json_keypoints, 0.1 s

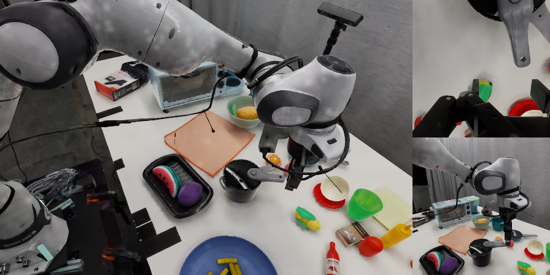R 674 -229 144, 1 0 -100, 77 64 0, 65. Camera 285 -463 690, 33 63 -71, 88 -47 0
{"arm": {"points": [673.5, -228.3, 264.1, 642.0, -256.0, 144.0, 706.7, -201.6, 144.2]}}

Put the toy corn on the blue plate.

{"arm": {"points": [692.4, -274.9, 250.2, 655.6, -295.5, 130.3, 729.4, -255.2, 130.2]}}
